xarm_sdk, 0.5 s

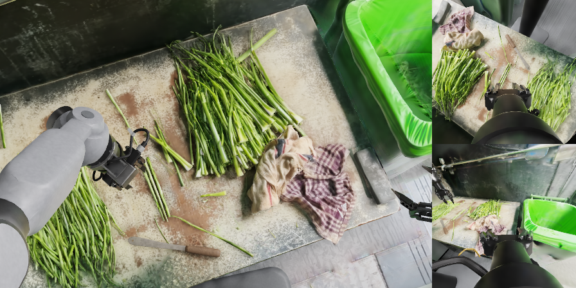R 297 -436 196, 75 33 -57, 39 -92 -2, 88. L 444 141 111, -4 -17 -98, -61 78 -11, 41. Camera 136 20 1163, 32 -7 -95, -21 -98 0
right.set_servo_cartesian([296.7, -436.0, 196.3, -178.4, -55.1, 21.5])
right.set_gripper_position(850)
left.set_servo_cartesian([444.4, 141.1, 110.5, -173.4, -7.9, -142.7])
left.set_gripper_position(399)

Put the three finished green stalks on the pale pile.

left.set_servo_cartesian([448.0, 112.2, 47.1, -179.4, -5.4, -167.6])
left.set_gripper_position(388)
